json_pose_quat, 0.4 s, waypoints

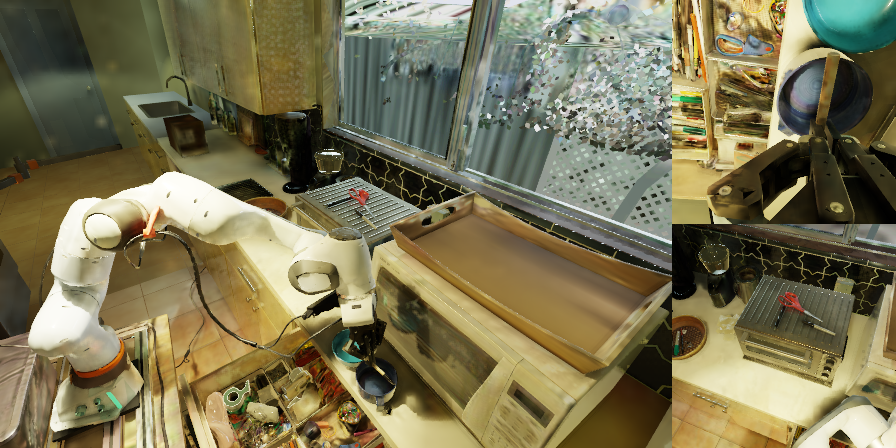R 614 -393 117, 8 -24 -97, 97 25 2, 7. Camera 301 -810 822, 40 76 -52, 89 -46 0
{"arm": {"position": [0.614, -0.393, 0.117], "rotation": [0.107, 0.607, 0.785, -0.069], "gripper": 0.007}}

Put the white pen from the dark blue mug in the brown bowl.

{"arm": {"position": [0.617, -0.400, 0.123], "rotation": [0.110, 0.607, 0.782, -0.086], "gripper": 0.000}}
